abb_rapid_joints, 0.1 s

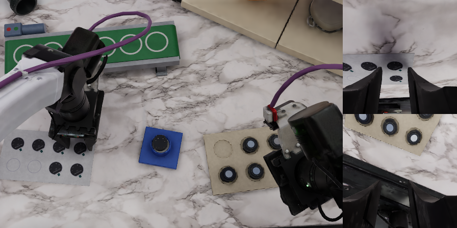R joints 32 64 49 -56 1 1, 172 -197 117, 28 17 -94, 51 -86 0, 43. L joints -20 108 68 -50 0 -16, 274 195 20, -1 0 -100, -7 -100 0, 37. Camera 23 18 853, 35 0 -94, 3 -100 1
T_ROB_R: MoveAbsJ [31.5,63.5,49.1,-56.0,0.7,0.7], vmax, fine, tool0;
T_ROB_R: g_MoveTo 43.2;
T_ROB_L: MoveAbsJ [-20.1,108.4,68.4,-49.9,0.4,-16.5], vmax, fine, tool0;
T_ROB_L: g_MoveTo 36.7;

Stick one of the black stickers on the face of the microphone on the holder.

T_ROB_R: g_MoveTo 43.9;
T_ROB_L: MoveAbsJ [-20.2,108.5,67.3,-48.3,0.3,-16.4], vmax, fine, tool0;
T_ROB_L: g_MoveTo 36.5;
